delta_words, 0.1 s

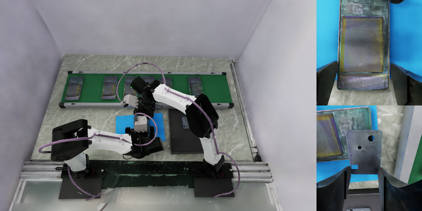R -24 901 464, -26 97 3, 3 -2 100, 44. L -56 925 346, -3 62 79, 100 -3 6, 80. Camera 962, 3 87 49, 100 -3 0

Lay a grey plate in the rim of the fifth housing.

R left 14 up 6 near 9 tipnear 1 ccw 4 close 7 L left 9 up 1 away 2 tipaway 1 tipleft 2 close 18
